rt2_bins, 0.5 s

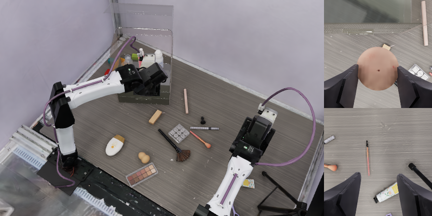R 372 -309 227, 77 -1 -64, -1 -100 1, 51. L 374 136 220, 65 27 -71, 44 -90 6, 51. Camera -231 -288 1215, 47 28 -84, 51 -86 0

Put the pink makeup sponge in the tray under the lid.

0 128 128 128 128 128 128 107 135 169 145 126 133 131 154
